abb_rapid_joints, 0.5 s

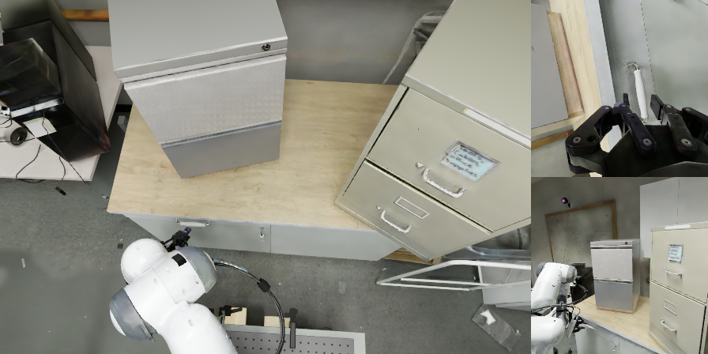R joints 29 47 18 -126 -112 114 74, 471 270 -38, 79 -30 -53, -49 19 -85, 40. Camera 196 -58 1299, 36 3 -93, 6 -100 -1
MoveAbsJ [28.8,46.5,17.8,-125.8,-111.6,113.7,74.4], vmax, fine, tool0;
g_MoveTo 39.8;

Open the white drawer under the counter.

MoveAbsJ [27.3,52.2,15.5,-119.2,-114.8,116.7,73.1], vmax, fine, tool0;
